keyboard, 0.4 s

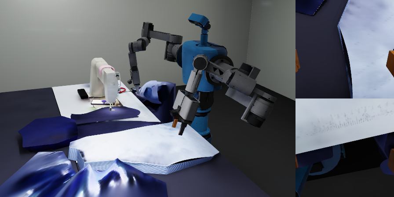R -68 717 2130, 13 99 5, -11 -3 99, 68. L 127 615 1316, -29 95 -7, -29 -1 96, 68. Camera 822, 0 34 94, 100 0 0

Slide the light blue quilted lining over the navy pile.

R> x1 L> a7 f84 s2 i2 q6 l4
